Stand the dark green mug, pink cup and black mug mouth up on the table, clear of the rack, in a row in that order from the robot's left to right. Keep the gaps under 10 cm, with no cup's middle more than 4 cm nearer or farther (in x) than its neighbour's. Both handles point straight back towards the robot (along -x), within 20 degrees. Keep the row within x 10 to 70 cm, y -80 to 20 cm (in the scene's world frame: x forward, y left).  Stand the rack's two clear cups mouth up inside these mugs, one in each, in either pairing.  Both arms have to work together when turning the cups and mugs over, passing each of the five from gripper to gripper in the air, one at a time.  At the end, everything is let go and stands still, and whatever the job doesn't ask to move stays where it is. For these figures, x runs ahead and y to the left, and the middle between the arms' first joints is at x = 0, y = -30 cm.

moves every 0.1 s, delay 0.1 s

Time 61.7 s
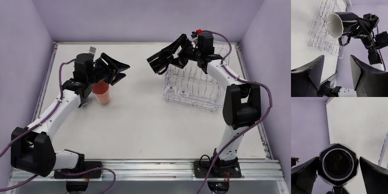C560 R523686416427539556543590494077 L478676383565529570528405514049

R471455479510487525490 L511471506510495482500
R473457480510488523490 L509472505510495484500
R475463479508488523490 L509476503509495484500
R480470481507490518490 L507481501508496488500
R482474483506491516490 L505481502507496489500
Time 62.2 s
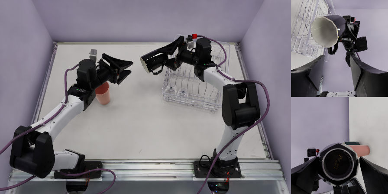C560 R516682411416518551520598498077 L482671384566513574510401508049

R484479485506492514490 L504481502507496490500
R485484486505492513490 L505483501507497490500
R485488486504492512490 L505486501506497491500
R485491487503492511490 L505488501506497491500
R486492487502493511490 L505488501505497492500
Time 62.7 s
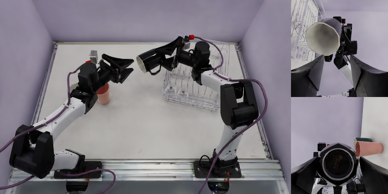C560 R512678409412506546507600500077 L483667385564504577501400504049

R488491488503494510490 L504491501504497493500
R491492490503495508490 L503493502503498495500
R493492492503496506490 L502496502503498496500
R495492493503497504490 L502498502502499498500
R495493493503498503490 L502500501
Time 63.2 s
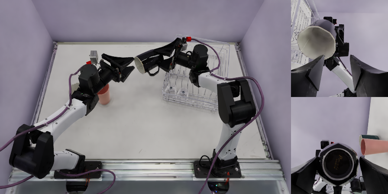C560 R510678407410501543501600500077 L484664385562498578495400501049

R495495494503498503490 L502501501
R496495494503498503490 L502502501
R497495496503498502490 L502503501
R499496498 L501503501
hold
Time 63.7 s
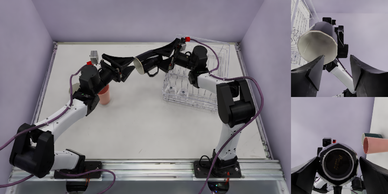C560 R508676405409497541498600502077 L484664385562496578494400500049

hold
R500502502
R500502502
R500502502
hold
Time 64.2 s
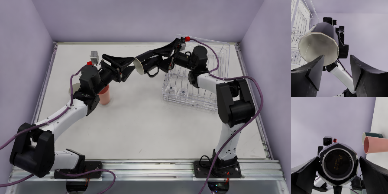C560 R508676405408497540498600503077 L484664385562496578494400499049

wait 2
L504499503
L508498505
L514497510
L517493512
L515486513
L512479512504499498500
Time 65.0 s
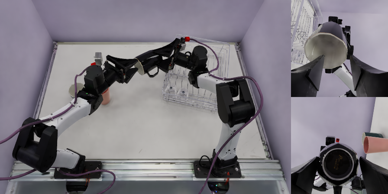C560 R508676405408497540498600502077 L488669387563500578496400504049

L510478511505499498500
L510480510505499498500
L510482510504499498500
L508481509504499498500
R500498500 L508480509505499497500
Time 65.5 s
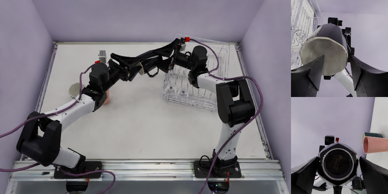C560 R508677405408497540498600501077 L491669389562501578496400504049

R500498500 L508480509505500497500
R500498500 L507481508505500497500
L505481506505500498500
R500498500 L504479504505500497500
R500498500 L503477504505500497500
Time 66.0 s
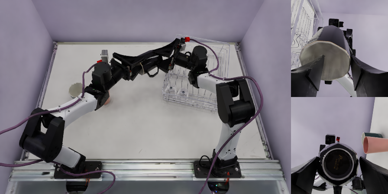C560 R508677405409497540498600502077 L493670391562501578496400504049

R500498500 L503478504505500497500
R500498500 L503478504505500498500
L502481503504500498500
L501489501
L501497500
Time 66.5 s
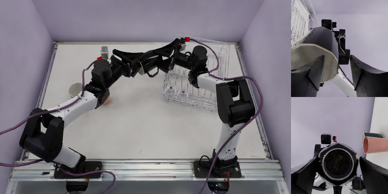C560 R508677405409497540498600502077 L494664392562496578494400499049

hold
hold
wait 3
L499501500500500500460
L499501500500500500460
L500501500500500500460
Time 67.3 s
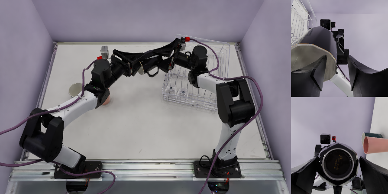C560 R508676405409497540498600502077 L494664392562496578494400500026

L500501500500500500488
L500499500501500500494
L500499500501500500495
L500499500501500500495
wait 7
R500501499500500500514
R500501499500500500512
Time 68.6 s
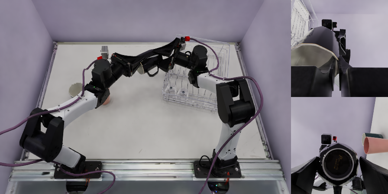C560 R508676406409497540498600502077 L494665392562497578495400500005

R500501499500500500511
R500502499 L499497499
R500503499 L499496498
R500503499 L499496498
R500502499 L499496498
R500502499 L499496498
R500502499 L499496498
R514503506 L499496498
R527504513500499499500 L499496498
R531504516501499498500 L499496499
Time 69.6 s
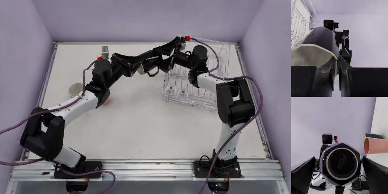C560 R509676406408496540498600503088 L494666392562497579495400500005

R532506515505496495500 L497499498496503505495
R524509511509493492500 L495501498492505512495
R514517502512488488500 L493502497489508518495
R509523496513487485500 L492496497489510521495
R506526493514486483500 L490493496490511521495
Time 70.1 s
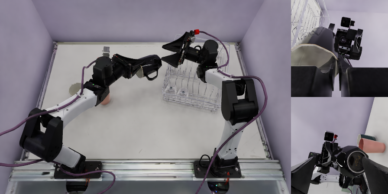C560 R518673409407497536503599516088 L494670392565511576506401510005

R507527492515486483500 L490498493489512522495
R508525492516486482500 L491507490487513524495
R509524491516486483500 L492515489486514525495
R510524489516486483500 L492525490485513527495
R510524487516485483500 L491534490483513528495
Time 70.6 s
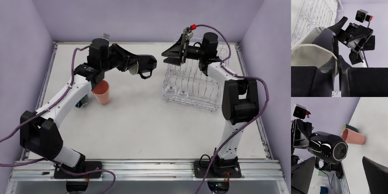C560 R518676406403509523518590540088 L491665391567533567531406515005

R511524485515485483500 L489539488483513529495
R511525484515485483500 L488538487483513529495
R511530482513484483500 L487537486485512529495
R511535480510485483500 L487537485486512529495
R510535480510485483500 L486540484487511529495
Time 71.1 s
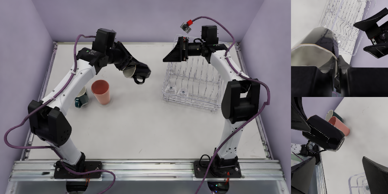C560 R520676404404524513526570567088 L489674390560560553560422521005

R510533479510486483500 L486543482487512530495
R510529479511485483500 L487546481488512530495
R509527479512485483500 L486547481488512531495
R507526479512485483500 L484549482489512531495
R506526479512485482500 L482549483490512531495
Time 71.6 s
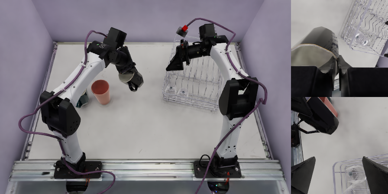C560 R522682399409541507528548584088 L487688388543580542582446518005

R507524480513485483500 L481552484491511532495
R507519481514485483500 L480554484492511532495
R506512485510488488500 L483541486493508525495
R506509484509489489500 L482543486493508525495
R506506483508490490500 L479545485492507524495
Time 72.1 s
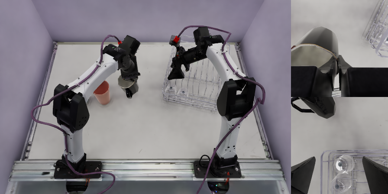C560 R523689395418557503521526594088 L485702386525590536595471508005

R505505483508491490500 L478549484491507525495
R503503483504493493500 L480544484491505521495
R503508483506491491500 L482533486491504517495
R504514485509490489500 L483521488493502512495
R504518485511488487500 L484515489493502511495
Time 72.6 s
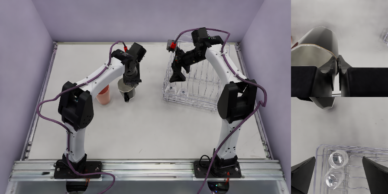C560 R524691393424565504515511598088 L484711384513593534599485504005

R503516488512488487500 L485514488493501510495
R502512492512489489500 L484515487492501510495
R503508494508493492500 L485514487492501509495
R504508494506494493500 L487512486493501508495
R503508494506494493500 L490507488494501506495
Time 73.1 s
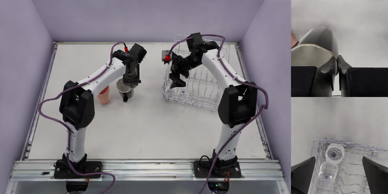C560 R524696389433574506504495600088 L482713384509594532599490503005

R502510493507493493500 L492502490496500504495
R501511491507492492500 L495501492497500502495
R501507492505494495500 L498501495
R501504494502496497500 L500500498
R501502495
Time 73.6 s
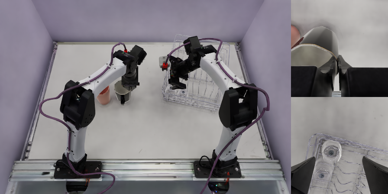C560 R524699388439578510496485599088 L479715382505596528600494503005

R501501494
R501502493497498499500
R501502492497498499500
R501502492497499500500
R501501492496499500500
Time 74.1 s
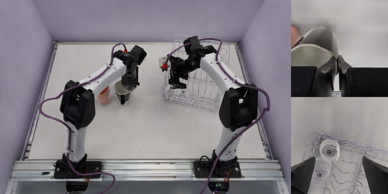C560 R524699389439579511495483598088 L479715382505596528600494503005

R500501493497500500500
R500501494
R499500497
R499499498
R499499498
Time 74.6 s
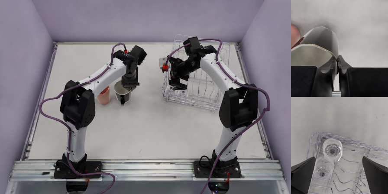C560 R524700387440579509494485599088 L479715382505596528600494503005

hold
hold
hold
hold
hold
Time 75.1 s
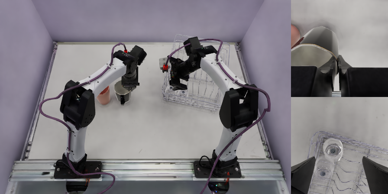C560 R525700387440579509494485599088 L479715382505596528600494503005

R497510498497500500474 L501505500
R495519496494500499474 L501511500
R496528496492500498480 L501513500
R497531499491500498500 L502510502
R499534502491501498500 L503504504
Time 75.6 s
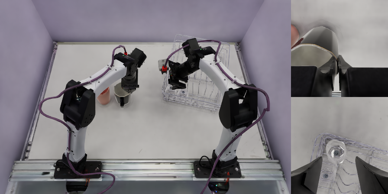C560 R523702385440580505493488599062 L479719380504596526600496503005

R500534503491501497500 L504502505
R501529503493501498500 L503502504
R501525503494501498500 L502502503
R501523504495501498500 L502502502
R501521504495501498500 L502501502
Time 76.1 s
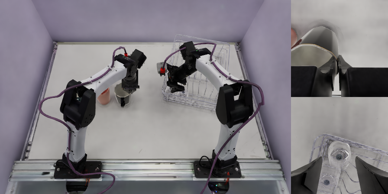C560 R523708385441581501493494600062 L479720381504596527600495503005

R501522504495501498500 L502502502
R501522504495501498500 L502504502
R501521504495501498500 L502505502
R501518504496501499500 L501505502
R501515504497501499500 L501505502
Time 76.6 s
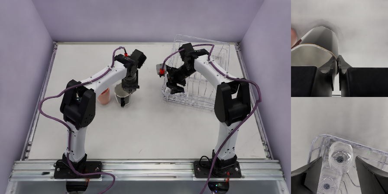C560 R523712385442582498493498600062 L479720381504596527600495503005

R501512504 L502505502
R501511504 L502505502
R501512504 L502505502
R501511504 L502505502
R501511504 L502505502
R501508504 L502505502
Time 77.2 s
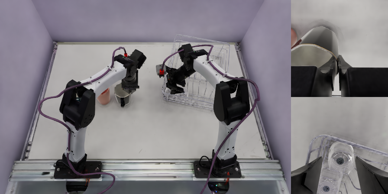C560 R523715385443582496493500600062 L479720381505596528600494503005

R501503504 L502505502
R501498503 L502505502
R500497503 L502505502
R500497502 L502505502
R499497502 L502505502
R500497502 L502505502
R500497502 L502505502
R500497502 L502505502
R499497501 L502505502
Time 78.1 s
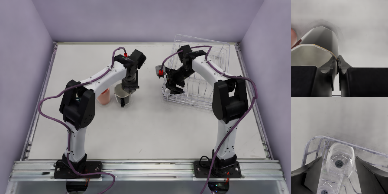C560 R523716386443582496494501600062 L479720381505596528600494503005

L502505502
L502505502
L502505502
R501499500500500500460 L502505502500500500540
R501499500500500500460 L502505502500500500540
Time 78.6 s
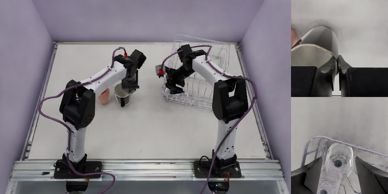C560 R523716386443582496494500600057 L479720381505596528600494503007

R501499500500500500460 L501504502500500500540
R500500499500500500460 L500504500499500500508
R500500499500500500460 L499504498
R500500499500500500460 L498504497
L499503498
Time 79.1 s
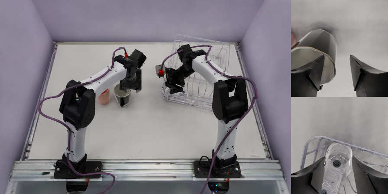C560 R523716386443582496494500600050 L480720382506595530600493503048

L499503498
L499503498
L499502498
R500496499 L499485498
R501493499 L499470498
R501492499 L499467499
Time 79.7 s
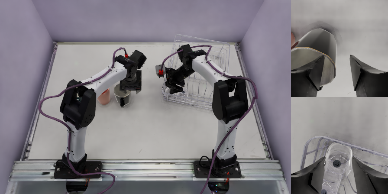C560 R523716386443582496494500600050 L479720381505596527600494503048

R502479500 L501457503
R502466501 L500455501501500497500
R504453501500501500490 L500456499500499495500
R506449499500503500490 L499460499500499493500
R507449497499504500490 L499466497500499493500
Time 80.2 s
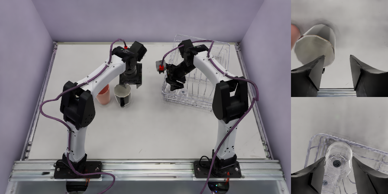C560 R523707388443582497494499600050 L481708382508596528600491502048

R509450493498509500490 L498467498501498490500
R511449493497513499490 L498465501503497487500
R511453492497514499490 L498463503505496486500
R510452494496518500490 L499457504507496483500
R510454495495521501490 L501453503508496480500
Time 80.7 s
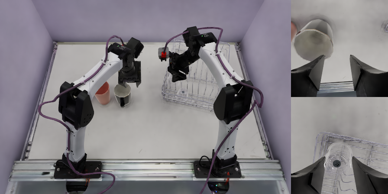C560 R524690389442581503504499600050 L481704381515596525599484503048

R507463495490522505490 L502454503508496477500
R502471495487521508490 L502456504507495476500
R497482494484518512490 L504459505507495476500
R491488494481516515490 L506460505507496476500
R487493496480514517490 L507463504508496476500
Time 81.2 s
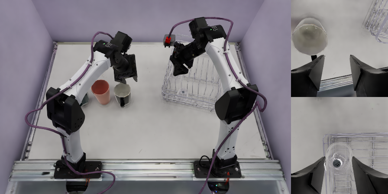C560 R525679390437577509528513595050 L481694381535589530592461508048

R485494498480514519490 L507464504508497475500
R483497500479514520490 L507465505509496474500
R482499502479514520490 L507464507509496474500
R482501503479513520490 L508464508510496474500
R482500503480513520490 L508463508510497474500
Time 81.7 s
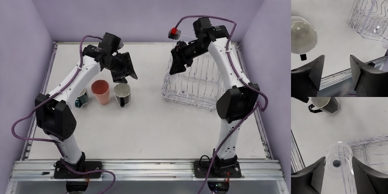C560 R523676389425566505539537585050 L482690380550580533582443512048

R482497504481513521490 L508463508510497474500
R482494504482513521490 L507462508511497474500
R482487504484514522490 L507461508511497474500
R483479504487514522490 L507461507511497474500
R483476504488514523490 L507459507512498473500
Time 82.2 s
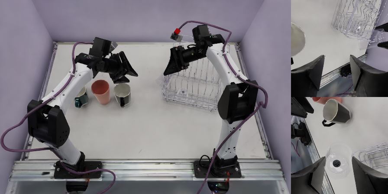C560 R518682390415552503543566562050 L484687381565565538565426515048

R483475506488514523490 L506459507512498473500
R484478507488513523490 L506458507512498474500
R484479509488513522490 L505457507512497474500
R485479509488513522490 L505456506513498474500
R485477508489513522490 L504456505513498474500
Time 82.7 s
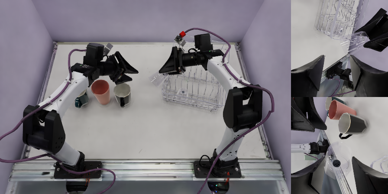C560 R515681391407534512536585537050 L485683382577547544545412516048

R485475507489514522490 L503455505513498474500
R484473507490514522490 L502454504513497474500
R487473506496509517490 L501457503513498480500
R487474506497509515490 L500456502513498481500
R488476507497510514490 L500456502513499482500
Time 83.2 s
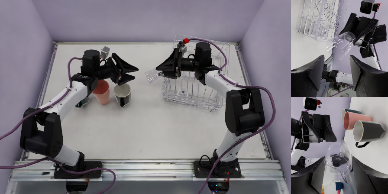C560 R512681392404518521521597513050 L487680383583527549523404515048

R490482505496511513490 L498460501513499483500
R489485504494512513490 L498461500512499483500
R489483505494513514490 L497461500512498482500
R490482505495512513490 L497462500512498483500
R494483505499510510490 L496466499511499487500
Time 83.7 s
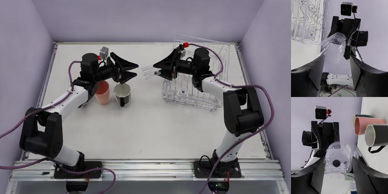C560 R509680392405509530509600498050 L488675384584512553506401513048

R497483505503507507490 L496468500511499491500
R499486505505506505490 L496472499510500494500
R499489503505505503490 L496477499509500496500
R499491502505504502490 L496480498508500496500
R499493501505503502490 L496482498507500497500
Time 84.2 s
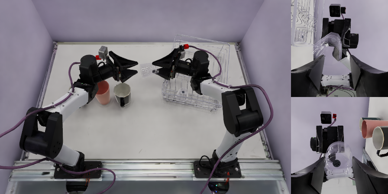C560 R508678393406504534503600495050 L488671384584503554499400508048

R499493500504502501490 L497486498505500498500
R500494500503501501490 L498489498504500499500
R500497499 L499494498
hold
L500502501
